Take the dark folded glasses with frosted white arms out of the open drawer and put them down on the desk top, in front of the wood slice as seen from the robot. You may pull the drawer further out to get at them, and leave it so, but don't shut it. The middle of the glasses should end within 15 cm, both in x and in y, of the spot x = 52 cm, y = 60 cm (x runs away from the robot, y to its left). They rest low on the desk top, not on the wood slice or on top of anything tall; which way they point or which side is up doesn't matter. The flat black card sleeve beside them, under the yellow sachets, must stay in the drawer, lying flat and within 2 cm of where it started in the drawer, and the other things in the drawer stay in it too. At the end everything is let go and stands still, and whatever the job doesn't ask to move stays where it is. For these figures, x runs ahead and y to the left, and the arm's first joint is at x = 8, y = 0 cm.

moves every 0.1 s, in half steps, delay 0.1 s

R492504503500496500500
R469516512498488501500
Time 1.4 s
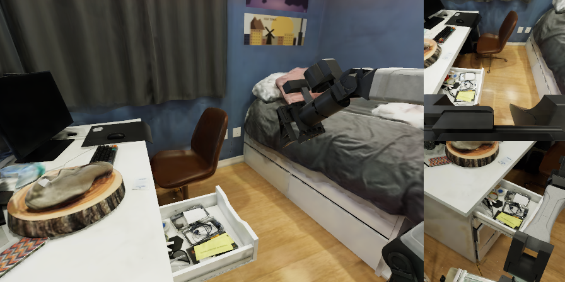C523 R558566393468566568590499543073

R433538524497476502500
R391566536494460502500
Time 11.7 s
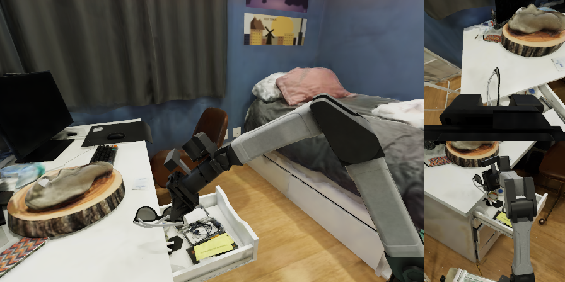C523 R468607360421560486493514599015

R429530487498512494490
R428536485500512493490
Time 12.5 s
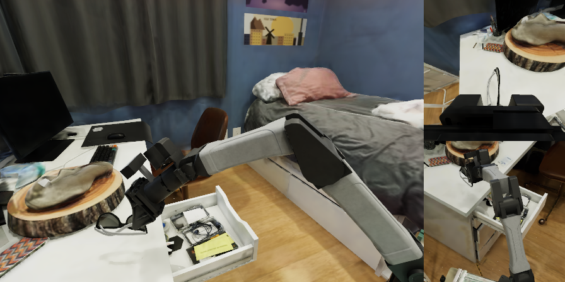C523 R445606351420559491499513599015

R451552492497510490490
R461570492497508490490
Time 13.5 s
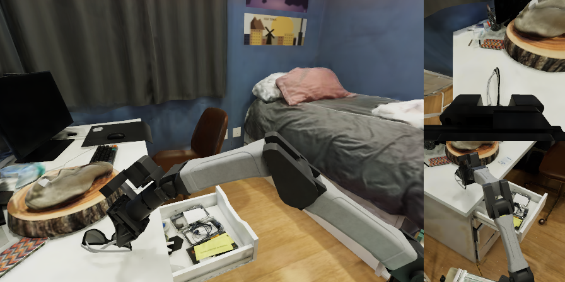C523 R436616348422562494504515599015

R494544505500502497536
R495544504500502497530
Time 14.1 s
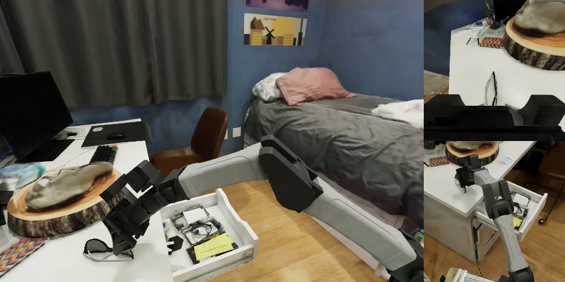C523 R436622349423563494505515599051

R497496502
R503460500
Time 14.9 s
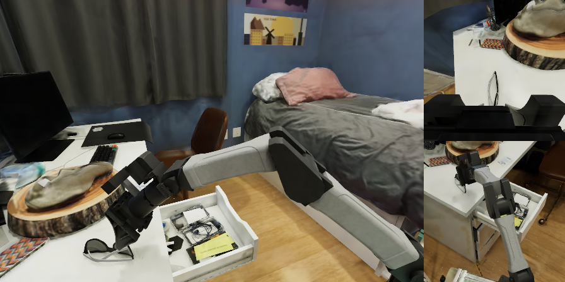C523 R439607348421561495504514599051

R530458500
R529490498498498491500
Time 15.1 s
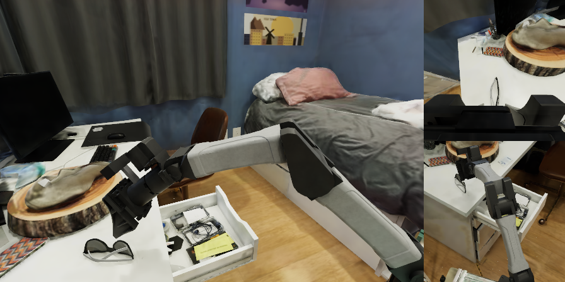C523 R439603348420560495504513599051

R527498499497498490500
R524494502497498492500
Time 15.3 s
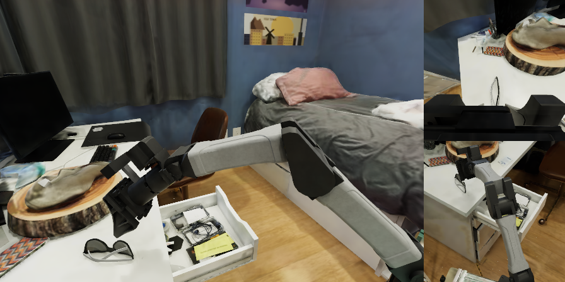C523 R440603348421561495504514599051

R521490501
R517488502
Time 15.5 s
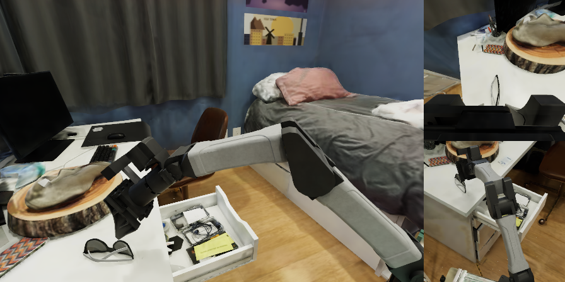C523 R441604347422563494505515599051

R511484504
R507482502
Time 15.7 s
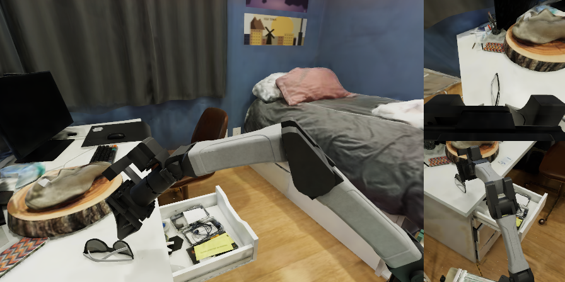C523 R442604348423564494505515599051

R503482500
R499488498
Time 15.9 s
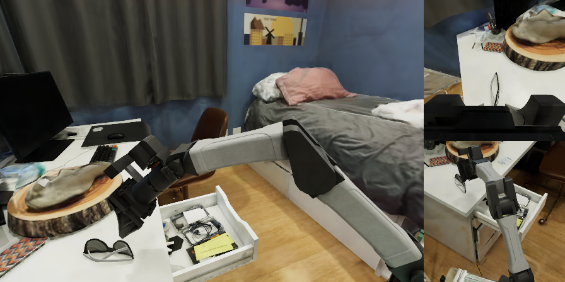C523 R443603348423563494505515599051

R499496498
R497504500
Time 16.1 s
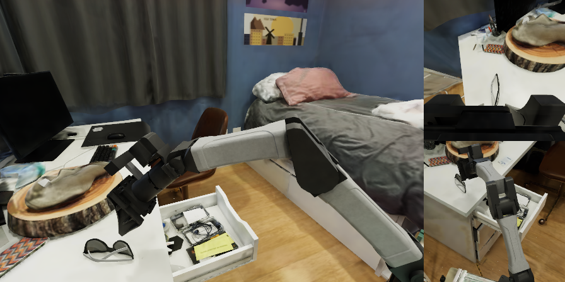C523 R443601348422563494504515599051

R497506500
R497506500
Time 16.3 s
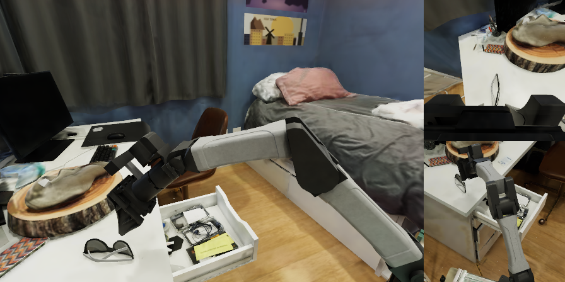C523 R443601348422563494504515599051

R497506500
R497506500
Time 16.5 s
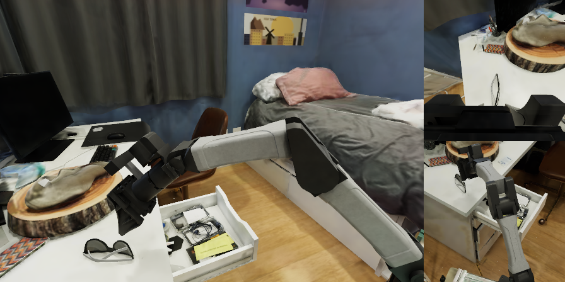C523 R443601348422563494504515599051

R497506500
R497504500
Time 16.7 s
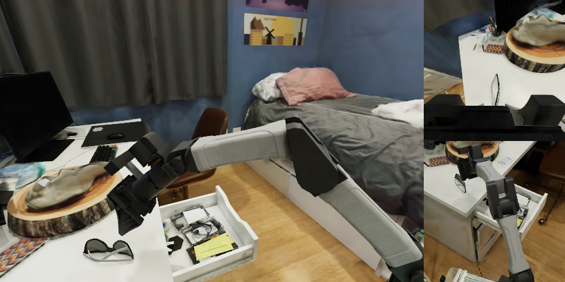C523 R443601348422563494504515599051

R497504500
R497504500
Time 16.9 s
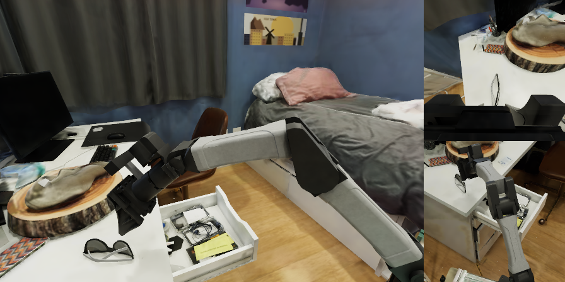C523 R443601348422563494504515599051

R497504500
R498504501
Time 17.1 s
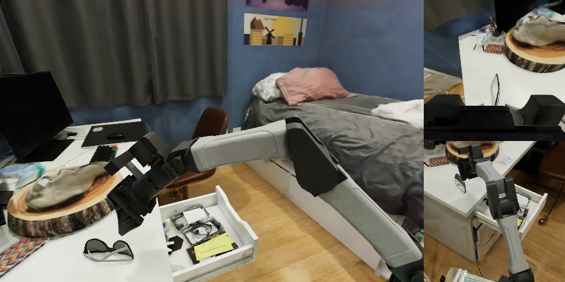C523 R443601348422563494504515599051

R498504501
R498504501
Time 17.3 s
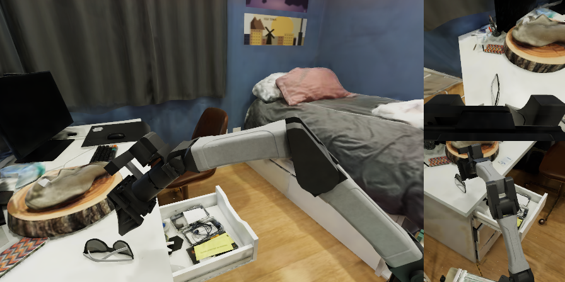C523 R443601348422563494504515599051

R498504501
R498504501
R498504501
R497504500
R498504501
R498504501
done
